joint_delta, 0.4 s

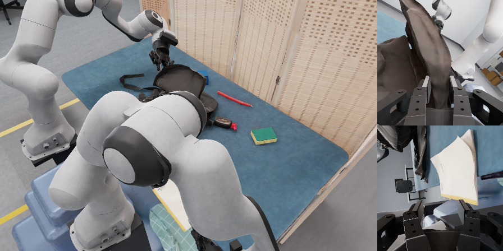R joints -57 32 -20 -127 32 84 -132, 167 -490 94, 24 91 -33, -8 -32 -95, 49. L joints 22 42 -16 -92 -42 75 59, 513 125 207, -55 -80 -22, -73 34 59, 25. Camera -67 -737 942, 44 52 -73, 76 -65 0

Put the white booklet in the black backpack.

R496578528534506536475493 L500500500500500500500475
